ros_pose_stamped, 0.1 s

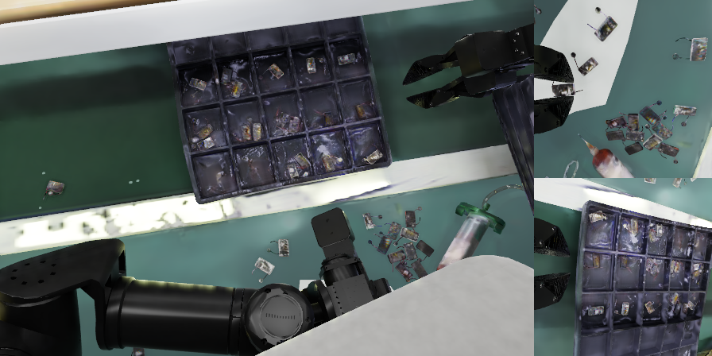R 518 -253 153, 25 49 -84, 94 10 34, 20. L 182 -144 46, -2 -36 -93, 13 -93 35, 16. Camera 151 50 861, 33 -5 -94, -16 -99 0
right_pose: {position: {x: 0.5178, y: -0.2535, z: 0.1531}, orientation: {x: -0.608, y: -0.740, z: -0.280, w: 0.064}}
right_gripper: {position: 0.0198}
left_pose: {position: {x: 0.1820, y: -0.1441, z: 0.0459}, orientation: {x: 0.981, y: 0.064, z: -0.023, w: 0.182}}
left_gripper: {position: 0.0163}

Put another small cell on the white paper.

right_pose: {position: {x: 0.5179, y: -0.2535, z: 0.1531}, orientation: {x: -0.608, y: -0.740, z: -0.280, w: 0.064}}
right_gripper: {position: 0.0193}
left_pose: {position: {x: 0.1732, y: -0.1544, z: 0.0343}, orientation: {x: 0.979, y: 0.061, z: -0.029, w: 0.190}}
left_gripper: {position: 0.0094}
